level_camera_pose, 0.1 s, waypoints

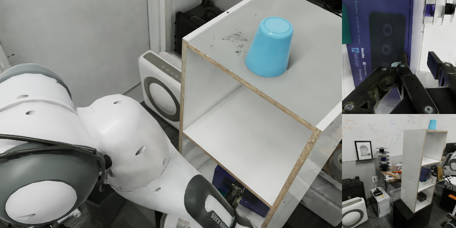R 191 852 433, 53 33 78, 19 -94 27, 34. Camera 745, 0 78 62, 100 0 0
R548713358553533578519406527034

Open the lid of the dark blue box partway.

R548713360554533577519406527034
